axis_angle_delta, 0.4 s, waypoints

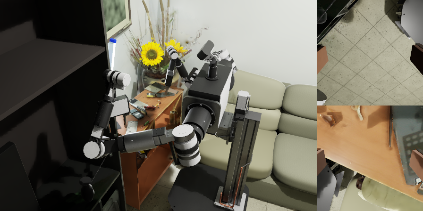R 406 -393 89, 17 7 -98, 30 -95 -2, 74. L 368 402 329, -7 0 -100, -70 -71 5, 74. Camera -254 1393 1252, 31 -77 -56, -93 -37 0

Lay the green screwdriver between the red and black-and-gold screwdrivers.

right position: 0.7 14.5 -0.2; rotation: -0.12 0.10 0.99 27.9
left position: -4.2 -14.6 -1.8; rotation: 0.07 0.84 -0.53 1.6
